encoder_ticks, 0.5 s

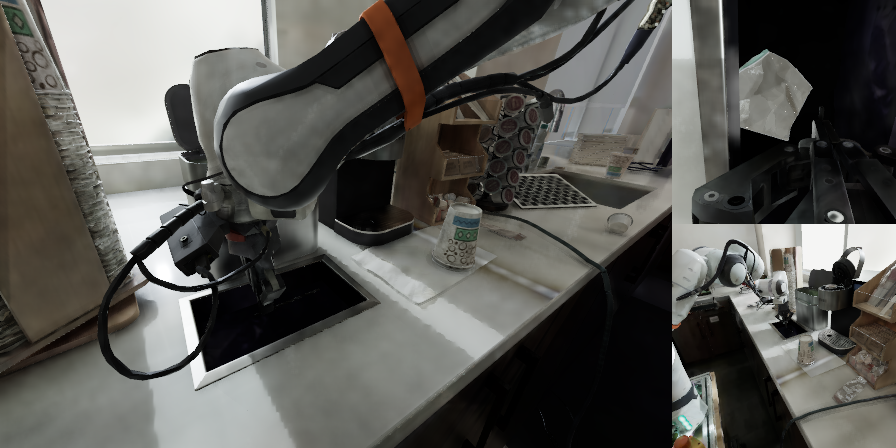R joints 18 44 19 -84 -19 124 133, 603 379 9, 0 -6 -100, 100 0 0, 2. Camera 265 487 313, 74 -53 -42, -57 -82 3
2256,2548,2261,1093,1826,3459,3558,2

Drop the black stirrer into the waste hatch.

2256,2544,2261,1087,1826,3459,3558,25
